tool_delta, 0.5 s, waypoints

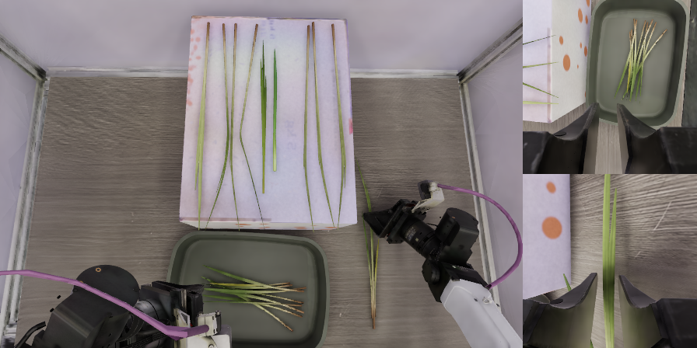R 281 818 76, -46 59 66, 81 59 3, 22. L -82 523 -72, 69 71 14, 4 16 -99, 17. Camera 851, 2 98 21, 100 -2 0

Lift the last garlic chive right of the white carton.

R500498499500500500481 L500500500500500500535
